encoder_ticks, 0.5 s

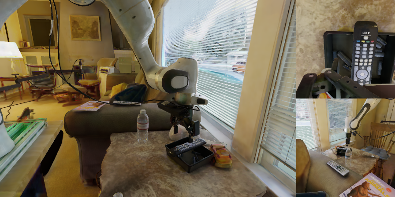R joints -2 50 7 -96 -12 147 -5, 671 57 129, 3 -1 -100, -33 94 -2, 88. Camera 366 -473 483, 24 93 -28, 97 -25 2
2031,2618,2124,959,1907,3725,1991,88

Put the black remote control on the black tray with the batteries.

2013,2504,2145,865,1928,3682,1983,88
